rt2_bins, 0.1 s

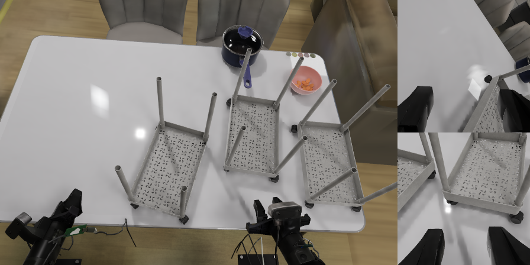R 205 -227 183, 81 22 -55, 23 -97 -5, 33. L 183 278 172, 92 -1 -39, 29 -65 70, 52. Camera -3 -2 919, 48 -4 -88, 5 -100 8

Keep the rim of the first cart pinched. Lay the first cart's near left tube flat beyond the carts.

0 131 133 128 129 135 128 165 128 126 129 114 133 131 115
